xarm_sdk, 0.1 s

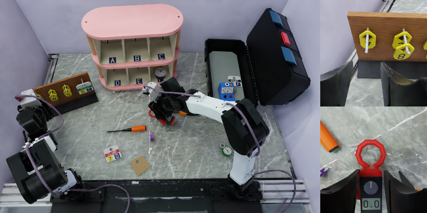R 329 -7 62, 30 55 -78, 88 -48 0, 34. L 324 487 130, 90 39 -20, 40 -92 0, 41. Camera -185 13 961, 52 -3 -85, -2 -100 2
right.set_servo_cartesian([328.5, -6.8, 62.5, -179.9, -38.7, 61.3])
right.set_gripper_position(336)
left.set_servo_cartesian([324.3, 486.6, 130.3, 178.9, -78.3, 24.8])
left.set_gripper_position(398)

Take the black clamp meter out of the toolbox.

right.set_servo_cartesian([331.9, -5.1, 52.9, -181.1, -39.8, 61.4])
right.set_gripper_position(0)
left.set_servo_cartesian([324.5, 486.6, 130.5, 179.1, -78.4, 24.5])
left.set_gripper_position(408)
